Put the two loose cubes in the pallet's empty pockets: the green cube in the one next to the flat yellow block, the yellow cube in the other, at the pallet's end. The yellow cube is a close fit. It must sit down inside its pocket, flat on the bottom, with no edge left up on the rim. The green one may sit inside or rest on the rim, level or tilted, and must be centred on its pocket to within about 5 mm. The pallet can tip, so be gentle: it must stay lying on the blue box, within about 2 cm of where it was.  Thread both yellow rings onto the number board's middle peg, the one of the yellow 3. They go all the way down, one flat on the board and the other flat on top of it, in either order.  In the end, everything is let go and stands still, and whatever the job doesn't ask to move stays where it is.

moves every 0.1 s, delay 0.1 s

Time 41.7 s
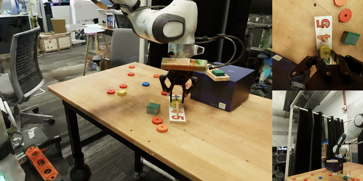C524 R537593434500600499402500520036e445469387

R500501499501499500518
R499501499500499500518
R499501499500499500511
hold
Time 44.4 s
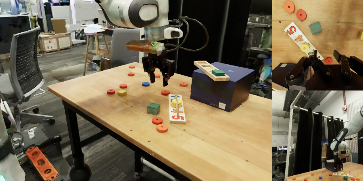C524 R521580447509600501430505571054e431460382

R477495507501530495500
R478496507501530494500
R478497507501529494500
R478497506501529495500
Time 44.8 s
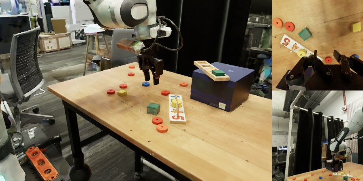C524 R514580450513599500452507588054e427459381

R478497507501529495500
R479497507501529495500
R479498507501529495500
R479498507500529495500
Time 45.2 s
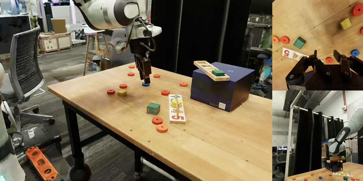C524 R508580454517599497478507597054e425458381

R478499507500530495500
R478499507500530495500
R477499506500530495500
R476499505499530496500
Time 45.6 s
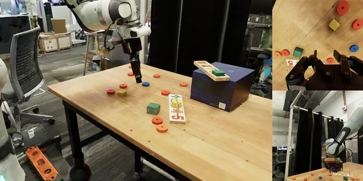C524 R502581459520598495505504600054e423458382

R475500505498530496500
R474501507498530496500
R474502508498530495500
R477504509498527495500
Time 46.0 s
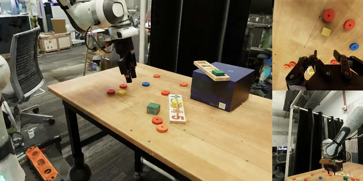C524 R494582462521597491533502595054e422458383

R481505508497524496500
R486506507497521496500
R492505505497516497500
R496505504497512497500
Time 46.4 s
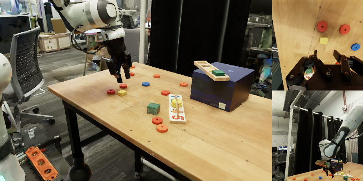C524 R487584465521597488551499586054e421458385

R498505502496509497500
R499505501496508497500
R498506502496507498500
R498506502496507498500
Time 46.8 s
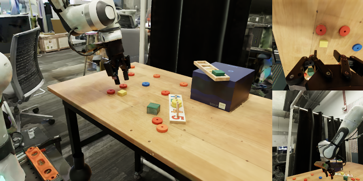C524 R485586466521597487557499582054e421459387

R498506503496506498500
R500504502497505498500
R501501501497504498500
R503499501497504498500
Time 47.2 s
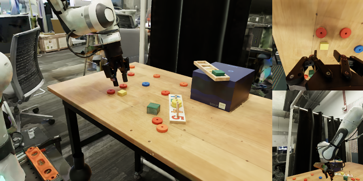C524 R483588467520597486559499581054e421460388

R503498501497504498500
R503498501497503498500
R503499500497503498500
R503499500497503498500
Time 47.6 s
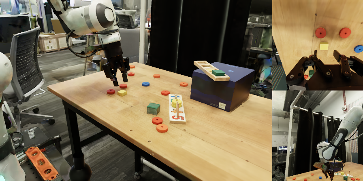C524 R483588467521597486560499580054e421460389

R502499500497502498500
R502500499
R502500499
hold
